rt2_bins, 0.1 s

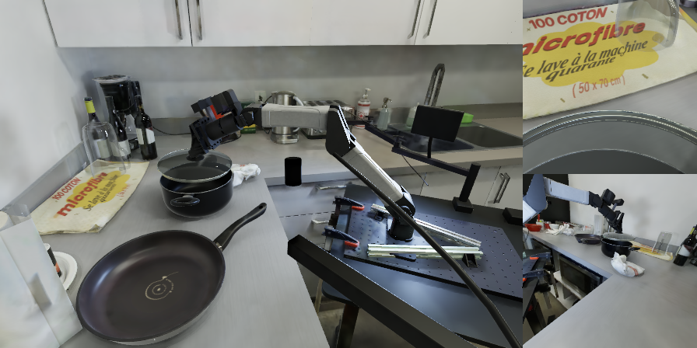R 662 57 191, 90 7 -43, 8 -100 0, 41. Camera 147 779 543, 33 -83 -45, -93 -36 0

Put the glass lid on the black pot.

0 128 128 128 128 128 128 255
